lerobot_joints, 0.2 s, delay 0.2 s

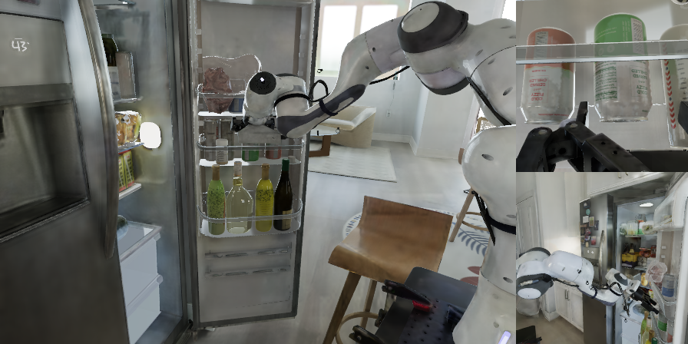R joints 127 -49 -134 -85 -108 138 94, 801 -326 1012, 57 -61 -55, 73 68 1, 84. Camera 76 626 1242, 56 -77 -30, -80 -59 3
{"j1.pos": 127.4, "j2.pos": -48.7, "j3.pos": -133.9, "j4.pos": -84.5, "j5.pos": -108.2, "j6.pos": 138.1, "j7.pos": 93.9, "grip.pos": 96}

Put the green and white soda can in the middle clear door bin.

{"j1.pos": 124.9, "j2.pos": -43.4, "j3.pos": -132.8, "j4.pos": -91.4, "j5.pos": -106.8, "j6.pos": 137.9, "j7.pos": 96.0, "grip.pos": 96}
